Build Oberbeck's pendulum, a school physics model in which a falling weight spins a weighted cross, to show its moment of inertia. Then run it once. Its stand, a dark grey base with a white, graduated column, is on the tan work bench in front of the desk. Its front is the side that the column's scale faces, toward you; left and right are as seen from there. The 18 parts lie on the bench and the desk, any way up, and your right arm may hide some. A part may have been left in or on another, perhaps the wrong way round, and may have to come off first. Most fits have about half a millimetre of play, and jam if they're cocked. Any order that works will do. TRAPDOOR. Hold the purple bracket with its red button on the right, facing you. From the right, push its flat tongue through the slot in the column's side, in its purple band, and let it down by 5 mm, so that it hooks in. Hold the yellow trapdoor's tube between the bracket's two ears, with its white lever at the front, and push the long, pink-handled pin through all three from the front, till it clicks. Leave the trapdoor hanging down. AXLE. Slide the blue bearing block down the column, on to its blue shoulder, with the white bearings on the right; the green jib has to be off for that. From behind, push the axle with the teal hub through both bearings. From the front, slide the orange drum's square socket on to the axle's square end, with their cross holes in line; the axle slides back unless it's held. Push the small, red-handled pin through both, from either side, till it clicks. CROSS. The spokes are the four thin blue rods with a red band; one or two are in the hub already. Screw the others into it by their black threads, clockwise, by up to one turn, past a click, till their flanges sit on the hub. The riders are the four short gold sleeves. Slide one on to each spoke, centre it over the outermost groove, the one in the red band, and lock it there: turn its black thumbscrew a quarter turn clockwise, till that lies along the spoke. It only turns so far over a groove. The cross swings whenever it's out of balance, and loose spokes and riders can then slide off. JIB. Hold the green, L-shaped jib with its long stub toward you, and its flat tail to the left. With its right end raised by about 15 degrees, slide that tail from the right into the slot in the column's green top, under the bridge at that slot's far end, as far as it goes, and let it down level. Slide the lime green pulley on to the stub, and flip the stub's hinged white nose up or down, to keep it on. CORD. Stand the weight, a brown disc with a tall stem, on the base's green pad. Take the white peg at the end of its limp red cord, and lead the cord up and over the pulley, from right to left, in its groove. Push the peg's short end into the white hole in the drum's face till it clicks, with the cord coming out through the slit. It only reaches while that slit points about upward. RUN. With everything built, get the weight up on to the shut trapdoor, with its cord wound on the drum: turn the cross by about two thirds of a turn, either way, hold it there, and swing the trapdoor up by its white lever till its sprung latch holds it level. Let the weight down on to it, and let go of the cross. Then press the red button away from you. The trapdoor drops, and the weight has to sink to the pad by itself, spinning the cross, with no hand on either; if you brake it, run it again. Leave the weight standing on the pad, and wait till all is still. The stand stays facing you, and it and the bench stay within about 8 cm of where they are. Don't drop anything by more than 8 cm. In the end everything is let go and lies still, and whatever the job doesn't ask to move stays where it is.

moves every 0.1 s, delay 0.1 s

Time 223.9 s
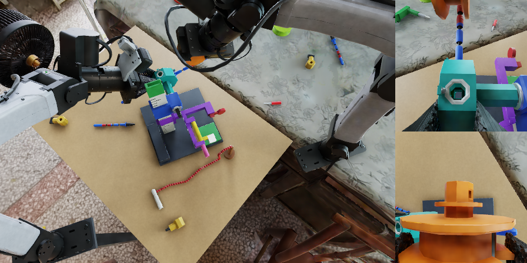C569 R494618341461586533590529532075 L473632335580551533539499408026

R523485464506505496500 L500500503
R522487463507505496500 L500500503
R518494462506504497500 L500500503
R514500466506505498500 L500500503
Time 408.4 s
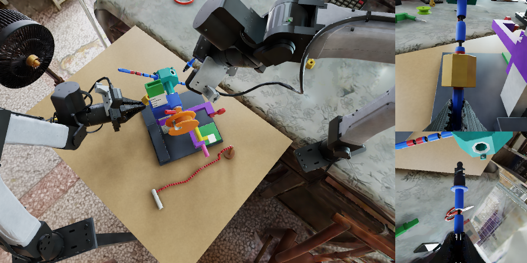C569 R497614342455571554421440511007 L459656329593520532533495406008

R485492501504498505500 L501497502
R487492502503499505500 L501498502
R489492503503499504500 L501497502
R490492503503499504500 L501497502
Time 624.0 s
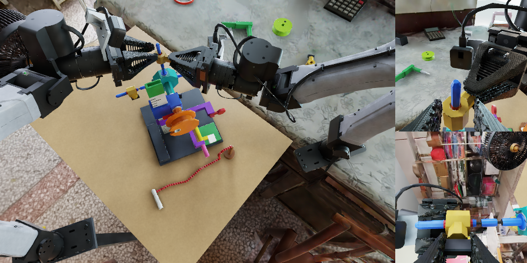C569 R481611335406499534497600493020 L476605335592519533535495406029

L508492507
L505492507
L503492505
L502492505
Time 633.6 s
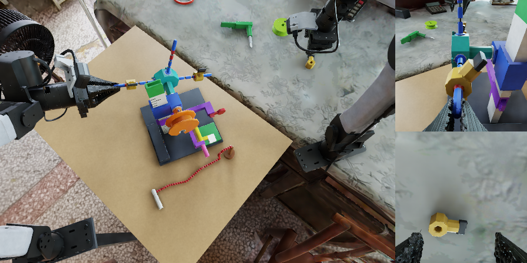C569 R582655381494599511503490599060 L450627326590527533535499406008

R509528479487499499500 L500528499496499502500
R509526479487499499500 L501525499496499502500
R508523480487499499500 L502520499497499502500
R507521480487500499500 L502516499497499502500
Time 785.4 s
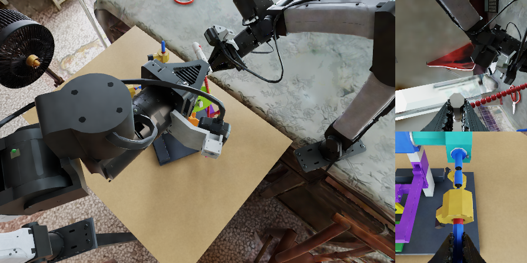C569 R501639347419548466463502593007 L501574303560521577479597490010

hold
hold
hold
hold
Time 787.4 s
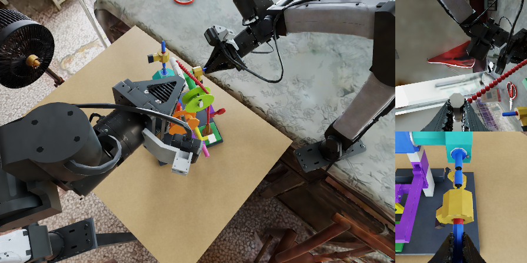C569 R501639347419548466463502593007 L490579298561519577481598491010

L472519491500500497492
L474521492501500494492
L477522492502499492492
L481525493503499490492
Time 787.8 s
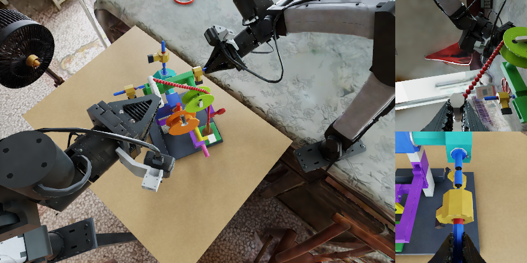C569 R501639347419548466463502593007 L480587294562517577484598492010

L484527494503499489492
L491531498503498489492
L496534501502497490492
L499527503501496492492
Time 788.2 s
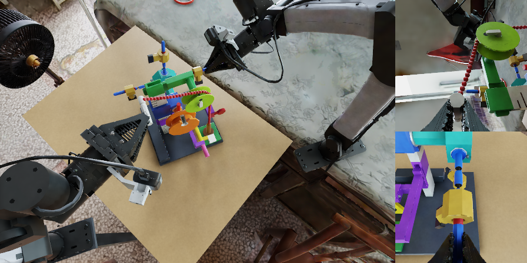C569 R501639347419548466463502593007 L476598292563509577492600495010

L503528502501496492492
L506530502501496491492
L513540502500496493492
L520543499499496494492
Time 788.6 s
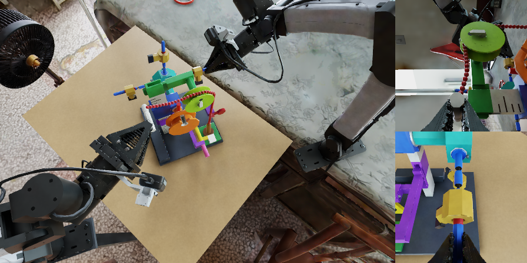C569 R501639347419548466463502593007 L476606292562503578498600498010

L527531497499497494492
L531522496499498493492
L525520498497498497492
L520522499496498502492
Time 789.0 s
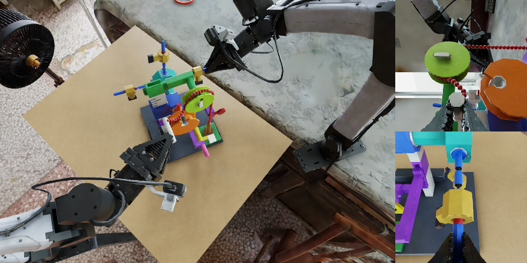C569 R501639347419548466463502593007 L486619291563503578499600497010

L515520500496498504492
L515519500496498505492
L513518500496498505492
L513518501495498505492
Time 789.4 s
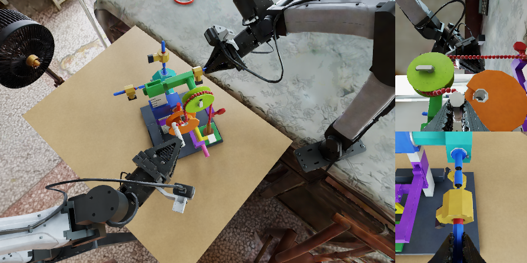C569 R501639347419548466463502593007 L489623291562506578496600496010

L512517501495498506492
L512519501495499507492
L512522501495499509492
L510524500495499509492
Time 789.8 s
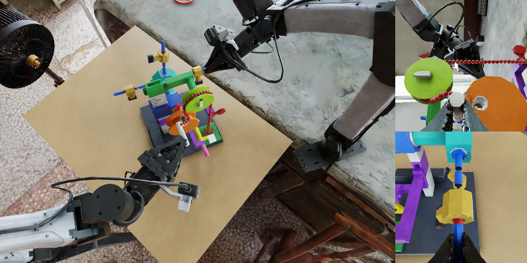C569 R501639347419548466463502593007 L491622291562506578496600495010

L511524501495500509492
L512523501495500509492
L511522501495500508492
L509521501495500508492
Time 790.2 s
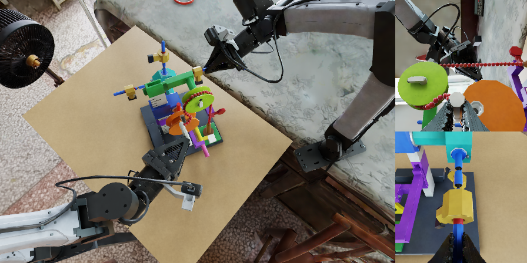C569 R501639347419548466463502593007 L492624292562508578493600495010

L507520500495500508492
L507520500495500507492
L507519500495500507492
L506519500496500506492
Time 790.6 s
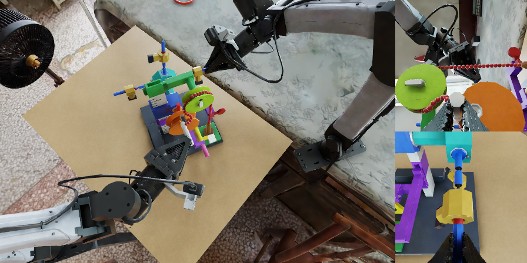C569 R501639347419548466463502593007 L493625292562510578492599494010

L505517500496500506492
L502515499497500505492
L501509499498500503492
L501504499
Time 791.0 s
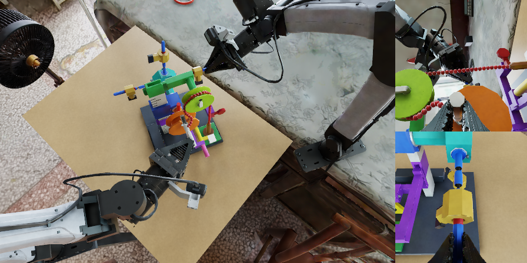C569 R501639347419548466463502593007 L494629292561515578488599490010

hold
hold
hold
hold
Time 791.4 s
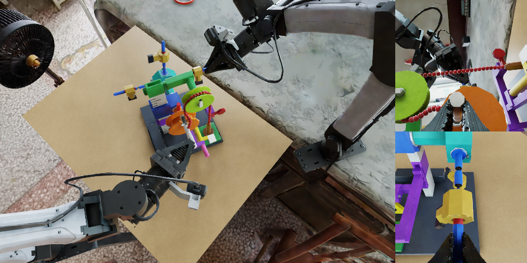C569 R501639347419548466463502593007 L494629292561516577487599490010

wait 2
L499498501
L498498503501501500492
L498499505
L497499506502501499492
L498498504
L497498504
L497498504
L497498504
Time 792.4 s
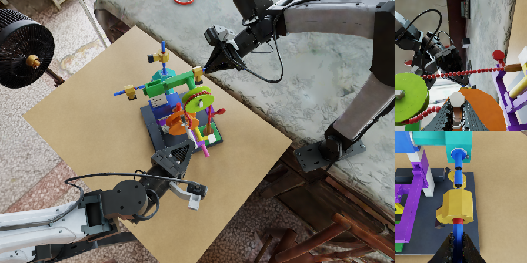C569 R501639347419548466463502593007 L495630292562516577487599490010

L496498504
L496498504
L496499503
L497501501
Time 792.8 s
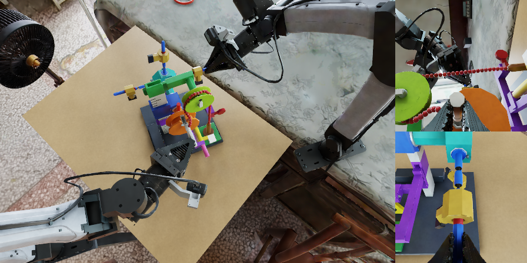C569 R501639347419548466463502593007 L494628293562514577488599491010

L498503500
L498503500
L499502500
L499502500
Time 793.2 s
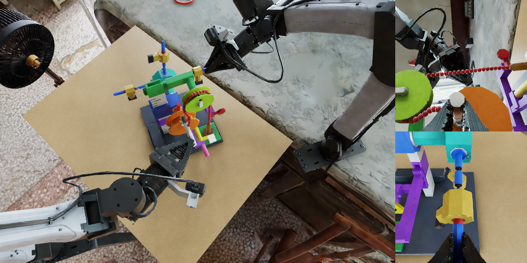C569 R501639347419548466463502593007 L494629293563514577488599492010

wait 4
L498502501
L497503502499500501492
L498502501
hold
hold
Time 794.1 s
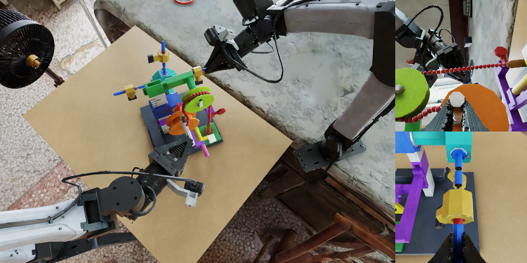C569 R501639347419548466463502593007 L493630294562515577487599492010

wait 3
R500503500 L501493500502501494492
R499505500 L501488500504500489492
R499506500 L501484500505500485492
R499510500 L502489501506500485492
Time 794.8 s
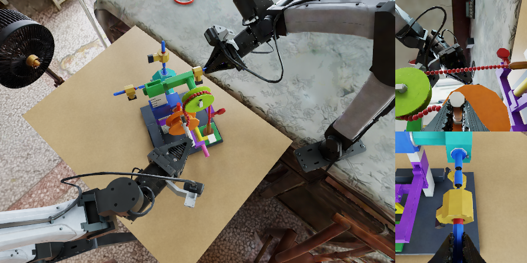C569 R501639347419548466463502593007 L493629293563511577491599493010

R498513500 L501493500505500486492
R498513500 L501494500505500489492
R498515500 L501493500504500490492
R498516500 L501494500504500490492
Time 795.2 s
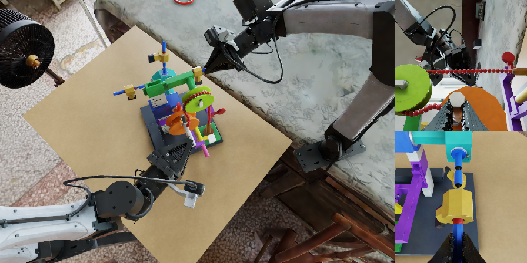C569 R500639347419548466462501593007 L494630293564504577500600496010

R499516500 L501498500504500492492
R499515499 L500499500503500495492
R499514499 L500497500502500497492
R500513499 L500497500
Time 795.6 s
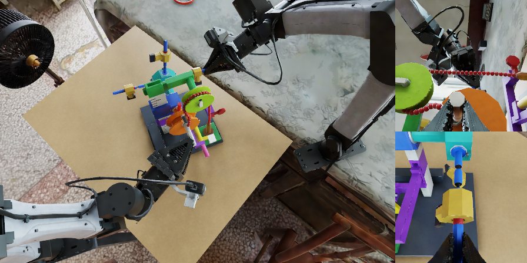C569 R500640347418547466462501592007 L494630294564499577505600498010

R500513499499501497500 L500498500
R500513499499501497500 L500498500
R500512499499501497500 L500498500
R500511499500501497500
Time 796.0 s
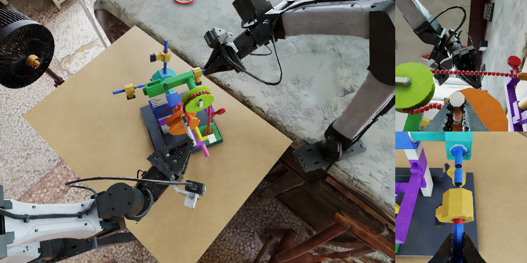C569 R500641347419547466462501592007 L494629294564498577506600498010

R500508500
R501506500
R501504501
R501503501
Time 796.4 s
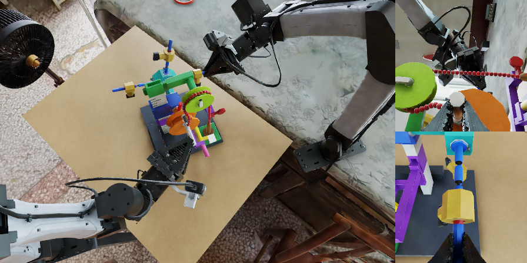C569 R500643346419547466462502592007 L494629294564497577506600499010

R501502501
R501502501
R501501501
hold
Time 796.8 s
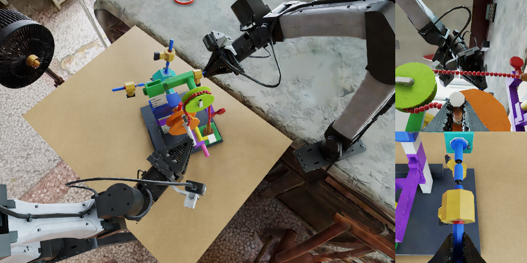C569 R500643346419548466462501593007 L494629294564497577506600499010

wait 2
L498500502501498498492
L497500505501497497492
L497499505501497497492
L495498506501497498492
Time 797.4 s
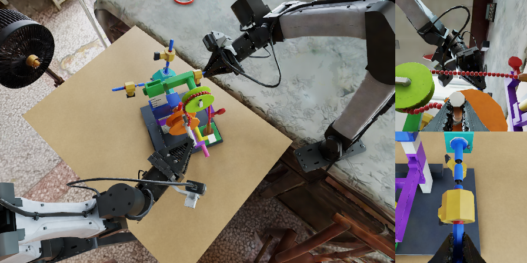C569 R500643346419548466462501593007 L494630294564495577508600500010

L494499508500496499492
L494501507499497500492
L495501507499497500492
L495501508
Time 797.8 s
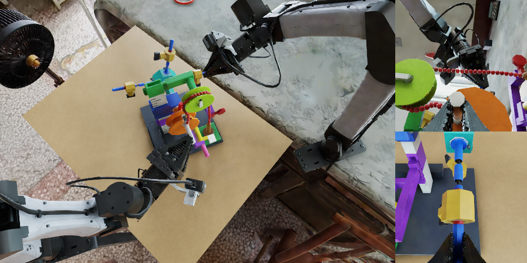C569 R500643346419548466462501593007 L493629295563494577509600500010

L494501510499497500492
L493501512499496500492
L493501513499496500492
L492501515499496500492
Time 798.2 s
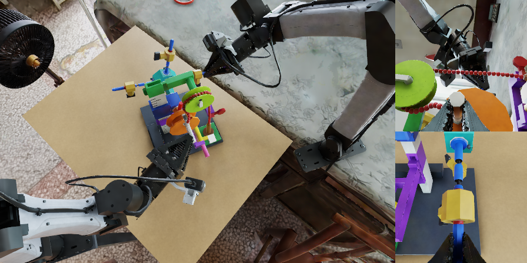C569 R500643346419548466462502593007 L494629295564494576509600500010

L489501517498494500492
L487501519498493500492
L485500521498491500492
L483500523498490500492
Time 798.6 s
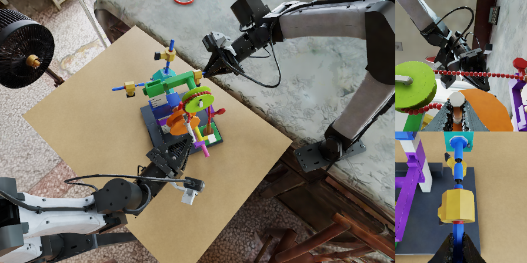C569 R500644346420549467462501593007 L493629296566494575509600501010

L485500520498490500492
L483499519498489499492
L481498521498487499492
L479498522498486499492
L476497523498485499492
L474496525498483498492
L474496525498483498492
L471497527498482498492
L469497529498481498492
L469497528498481498492
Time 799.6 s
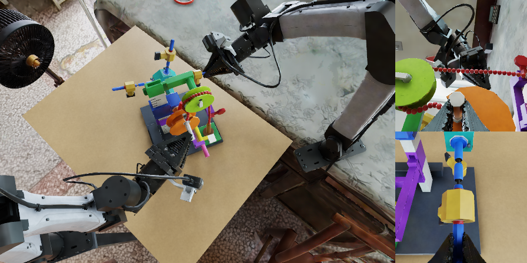C569 R500644346420549467462501593007 L493629297565494575509600501010

L468497529497480498492
L468497527497480498492
L470497525498480498492
L468497526497479498492
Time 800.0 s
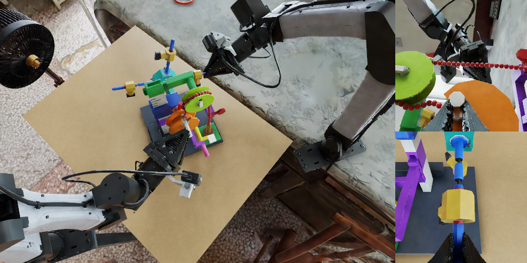C569 R500644346420549466462502593007 L492629299564494576509600501010

L465497528497478498492
L465497528497478498492
L463498530497476498492
L460498532497475498492
L458497534497473498492
L456497535497472498492
L454497537497471498492
L452497539497469498492
L451497541497468497492
L449496543497467497492
L447497545497465497492
L445497547497464497492
L443500548496463498492
L443499548496463498492
L500500500500500500492
hold
L498500503
L496500504
L499500501500499500492
L501500498500501500492
L502500498
L504499496500502500492
L506499494500504500492
L506499493500504500492
L507499492500505500492
L509498490500506500492
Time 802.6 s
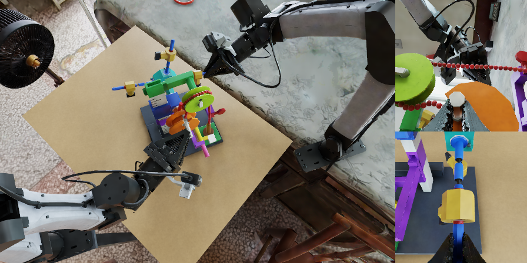C569 R500644346420549466462502593007 L492629298565494576509600501010

L509498490500505500492
L508498491500505500492
L507498493500505500492
L507498493500505500492
L507499492500505500492
L508498492500505500492
L507498493500504500492
L506498493500504500492
L506498493500504500492
L506498494500504500492
L506498494500504500492
L506498494500504500492
L503499497500501500492
L501499500500499500492
L499500503500496500492
L496500506500494500492
L493500510500491500492
L489501513500489500492
L485501517500487500492
L482501520500484500492
L479501523499483500492
L476501525499481500492
L474502527499480500492
L472502528499479500492
L473502526499480500492
L474502526499480500492
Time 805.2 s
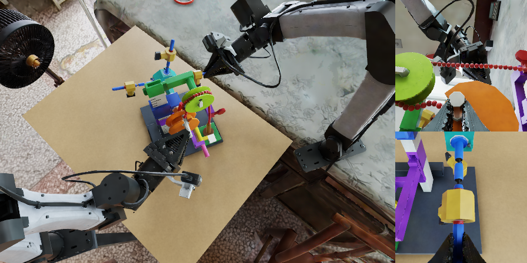C569 R500644346420549466462502593007 L492629298565494576508600501010

L479501522499483500492
L482501518499485500492
L485501516500487500492
L485501516500487500492
L486501516500488500492
L488501514500489500492
L490501512500490500492
L492501511500491500492
L492500511500491500492
L493500510500492500492
L494500509500492500492
L494500509500492500492
L494500509500492500492
L493501509500492500492
L493500509500492500492
L494500509500492500492
L494501509500493500492
L494501509500494500492
L493500508500495499492
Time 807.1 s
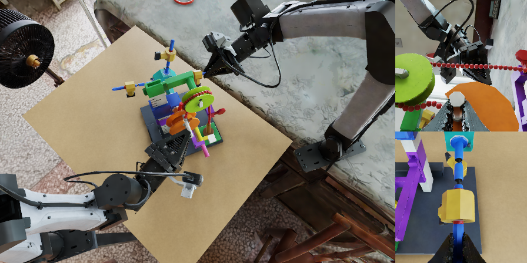C569 R500644346420549466462502593007 L492629299563494577508600502010

L493499507500496499492
L494500506500496499492
L494500505500496499492
L495500504500497499492
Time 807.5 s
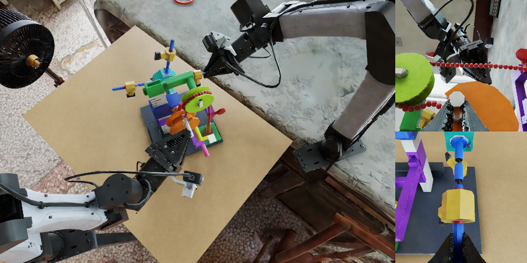C569 R500644346420549466462502593007 L492629299563494578508600502010

L495500504
L496500503
L496500503
L496500503
L496500503
L496500503
L497500503
L497501502
L497500502
L497500502
L497500502
L497501502
L502506497498502502514
L507512493497505504512
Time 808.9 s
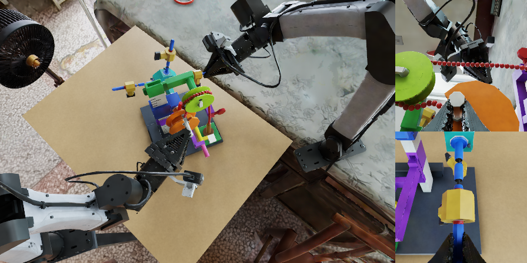C569 R500644346420549466462502593007 L492629299562493578508600502011

L504508491497505503509
L506504484499508502500
L503503479499508501500
L499501474500508500500
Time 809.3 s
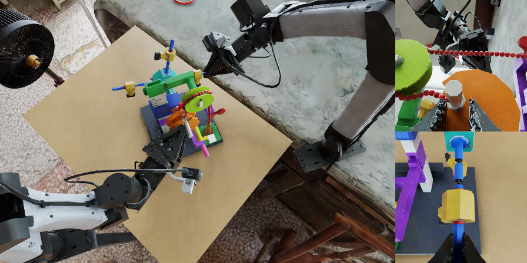C569 R500644346420549466462502593007 L489630301557495582507600502021

L494502464499509500500
L489502456499509500500
L494498458499510498500
L493497458497513496509
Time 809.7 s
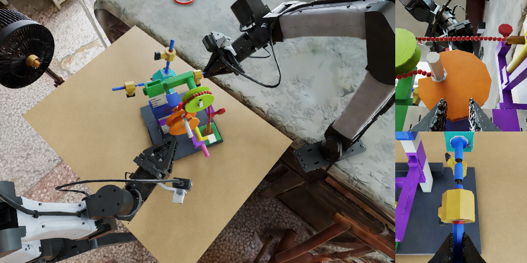C569 R500644346420549466462502593007 L482635293556500583502600499021

L490498458495517495509
L491498458494518495505
L501499468491520494500
L512503478488522495500
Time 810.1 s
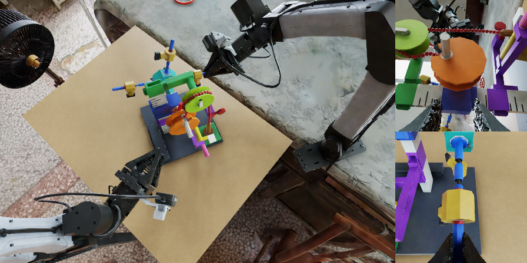C569 R500644346420549466462502593007 L475633287559499581508600496029

L515510486486523498500
L514516490484524499500
L514520492482524500500
L516520492480524499500
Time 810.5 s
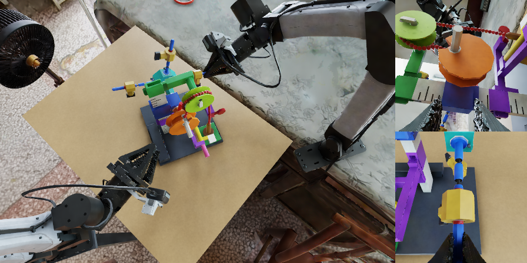C569 R500644346420549466462502593007 L473633291563503578514598485029

L515516492479524498500
L515511493478523496500
L514506494478522494500
L514505493478521493500
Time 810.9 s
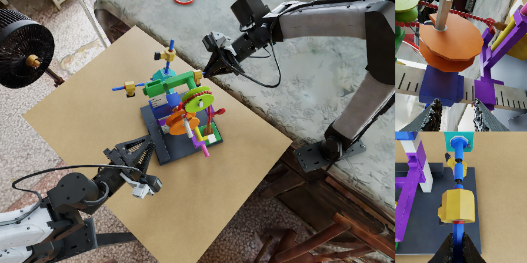C569 R500644346420549466462502593007 L469636297565512575516594471029

L511508493477521493500
L510509493475520492500
L508509493475519491500
L509508491475519490500
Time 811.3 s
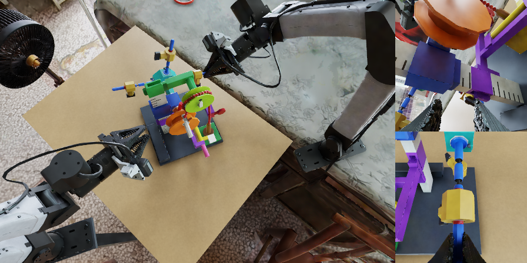C569 R500644346420549466462502593007 L465639303567522571521586454029

L509506489476519489500
L508505488476519489500
L506505489475519487500
L504506490473518486500
